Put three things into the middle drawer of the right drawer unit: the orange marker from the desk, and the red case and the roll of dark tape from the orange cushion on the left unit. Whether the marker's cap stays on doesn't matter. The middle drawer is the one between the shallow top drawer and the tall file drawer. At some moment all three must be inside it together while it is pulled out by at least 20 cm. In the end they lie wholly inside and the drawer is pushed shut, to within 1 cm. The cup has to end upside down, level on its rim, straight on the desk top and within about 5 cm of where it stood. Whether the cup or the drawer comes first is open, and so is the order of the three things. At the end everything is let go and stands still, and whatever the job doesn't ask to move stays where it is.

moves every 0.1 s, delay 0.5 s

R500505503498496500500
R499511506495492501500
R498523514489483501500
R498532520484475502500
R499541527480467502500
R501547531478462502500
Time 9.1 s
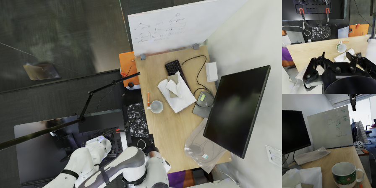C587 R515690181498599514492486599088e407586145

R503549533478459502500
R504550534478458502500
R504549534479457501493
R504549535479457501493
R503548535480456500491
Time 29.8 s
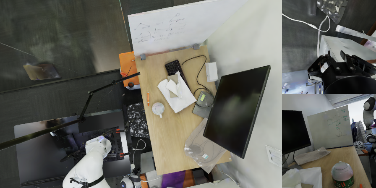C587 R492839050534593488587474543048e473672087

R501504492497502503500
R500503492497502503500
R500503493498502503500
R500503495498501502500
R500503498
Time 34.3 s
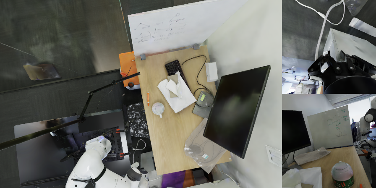C587 R495851036517593467587501549048e480697103

R450498489
R442497487
R437496486502500501500
R433495486e486484474
R432494488503500501500e483483471
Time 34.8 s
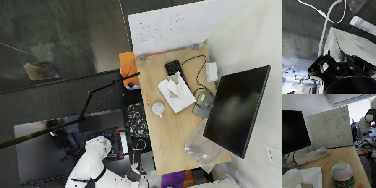C587 R493852034519593467587499549048e478697101

R432493489503500500500
R434491491503498500500
R435491493503497500500
R437491495503497501500
R442491497503497501500
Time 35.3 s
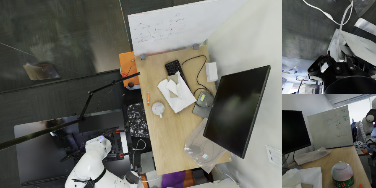C587 R477853029518593468587499548048e475696097

R446491498503497500500e476483474
R453491500503498500500e476483475
R458492502503498499500
R466492503502498499500
R473491505502497498500
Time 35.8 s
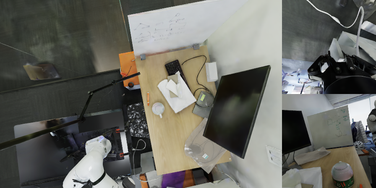C587 R454854022518594471588498548048e466695088

R482491506501497499500e486484485
R487491507501497499500e487483486
R492491509501497499500
R495492509
R497492509
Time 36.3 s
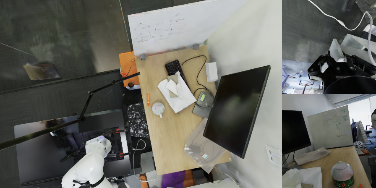C587 R438853019517595473588498548048e458695081

R498492510
R499492510
R499492510
R499493510
R498494511
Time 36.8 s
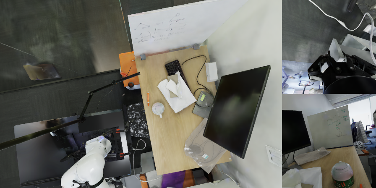C587 R434853018519595474588496548048e453694078

R498497511
R499500509
R501502506
R502502503
R502502500
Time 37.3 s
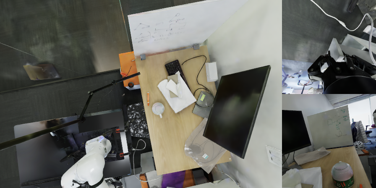C587 R434852018519595474587497550048e453692078

R501501499
R501501498
R501501498
R501501498
R500501498
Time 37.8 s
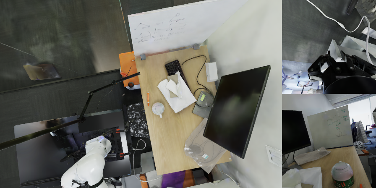C587 R433851021518595476586496550048e453690077

R500501498
R499501498
R499501498
R499501498
hold
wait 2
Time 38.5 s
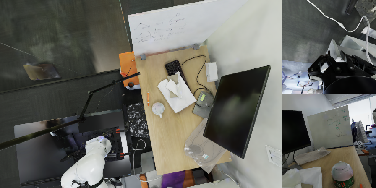C587 R434851021519595475587495550048e453690077

hold
R501493502
R501483503
R503467505
R505451508
R521435504501491496500
R535423501501482492500e508420493
R553418503503472489500
